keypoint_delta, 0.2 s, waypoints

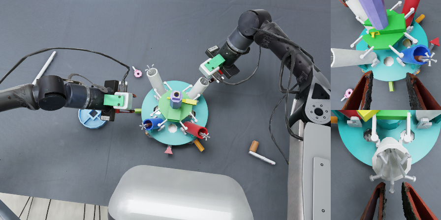R 142 878 349, -39 87 -31, -62 0 78, 16. L -98 822 243, 73 68 9, -10 24 -97, 34. Camera 1027, 0 96 26, 100 0 0

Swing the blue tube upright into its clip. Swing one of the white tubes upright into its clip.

R500500499497500505503500498 L506523476489511493484517504
